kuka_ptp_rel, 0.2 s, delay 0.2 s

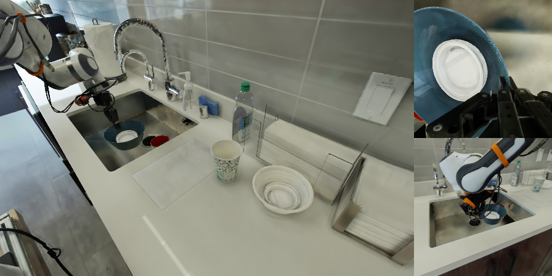R joints 36 51 7 -79 -24 110 58, 532 375 -25, -3 -41 -91, 6 91 -42, 4. Camera 237 -467 497, 58 54 -62, 66 -75 -4

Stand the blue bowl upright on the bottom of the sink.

PTP_REL {A1 -0.04, A2 2.08, A3 -0.05, A4 1.03, A5 -0.36, A6 1.19, A7 0.23}
GRIP(0.0)
